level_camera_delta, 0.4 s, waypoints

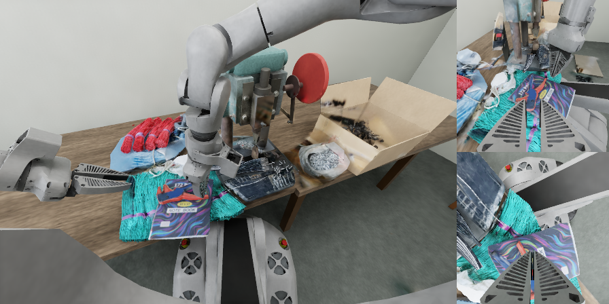R -86 475 338, -14 99 4, -31 0 -95, 2. L -283 388 316, 65 65 40, 53 0 -85, 26. Base. Camera 532, 0 67 75, 100 0 0

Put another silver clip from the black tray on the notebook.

R451539474500490501498 L500500500500500500502 B500500500
